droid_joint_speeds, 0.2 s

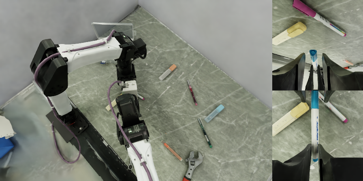R joints 63 111 82 -20 6 7, 236 124 88, 39 53 -75, 80 -59 0, 12. L joints -8 108 82 -71 11 -61, 291 198 82, -14 -17 -98, 79 -61 0, 31. Camera 162 4 748, 21 22 -95, 72 -69 0

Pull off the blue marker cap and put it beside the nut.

[0.00, 0.00, 0.00, 0.00, 0.00, 0.00, 1.00, -0.01, 0.00, -0.02, 0.01, 0.00, -0.01, 0.64]
